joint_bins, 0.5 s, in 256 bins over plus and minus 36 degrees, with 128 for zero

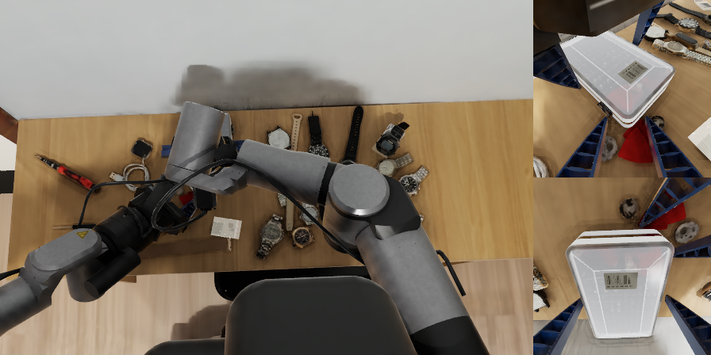R joints -85 -4 71 -54 121 -77 -19, 435 115 51, 25 2 -97, -2 100 1, 101. L joints -20 73 -59 -115 -14 9 21, 361 158 21, 59 -57 -57, -69 -72 0, 45. Camera 132 8 1050, 23 -1 -97, -5 -100 0

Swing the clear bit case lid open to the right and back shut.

123 127 140 130 117 135 130 215 127 126 128 130 128 128 128 115
